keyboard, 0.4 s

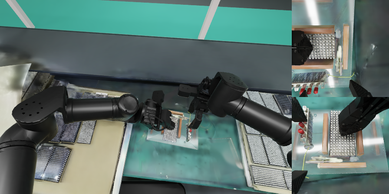R 228 698 261, -15 96 -24, 20 27 94, 99. L 128 714 232, 42 91 0, 89 -41 -19, 0. Camera 740, 0 87 50, 100 0 0

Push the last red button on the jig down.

R> d3 f3 w15 x2
